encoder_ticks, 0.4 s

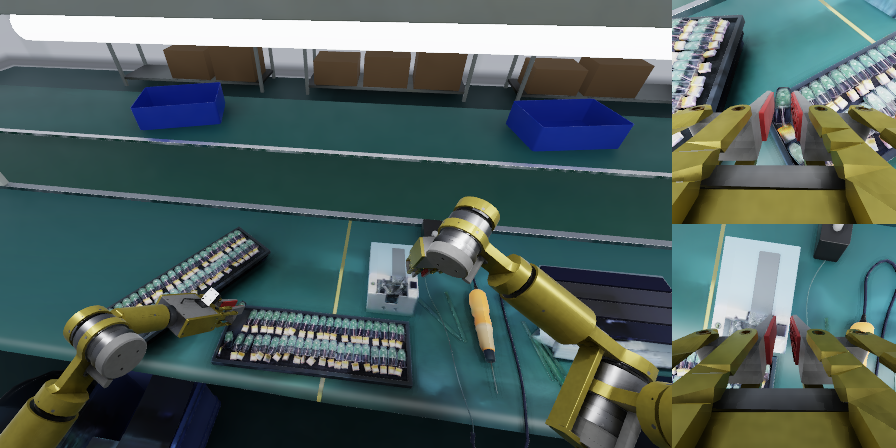R joints -60 94 -143 98 2 -104 -127, 560 -203 152, 42 1 -91, 1 -100 -1, 15. L joints -85 -82 121 -121 -3 71 6, 513 262 76, 57 -35 -74, -60 -80 -9, 19. Torso joints 348. Base. Camera 60 1 781, 73 0 -68, -1 -100 -1
1368,3121,422,3162,2071,863,604,15,1079,1114,3420,672,2009,2853,2113,19,348,0,0,2048

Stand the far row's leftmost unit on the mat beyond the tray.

1368,3121,422,3162,2071,863,604,17,1038,1114,3421,719,1960,2845,2152,17,348,0,0,2048
